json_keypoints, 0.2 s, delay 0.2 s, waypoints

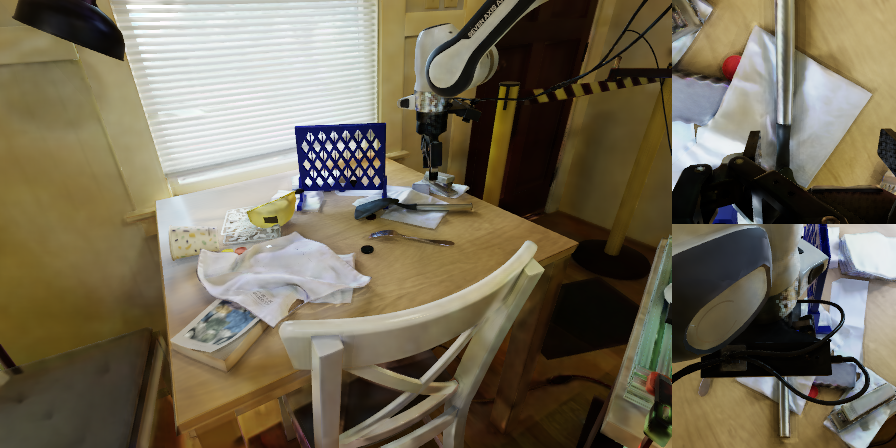R 582 -49 127, -2 -3 -100, -66 75 -1, 89. Camera 132 741 470, 64 -60 -48, -71 -70 -6
{"arm": {"points": [584.5, -45.7, 246.8, 618.1, -90.2, 127.4, 546.2, -8.8, 126.3]}}

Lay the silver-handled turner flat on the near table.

{"arm": {"points": [598.5, -56.3, 240.8, 634.7, -96.4, 120.7, 560.6, -17.0, 121.0]}}
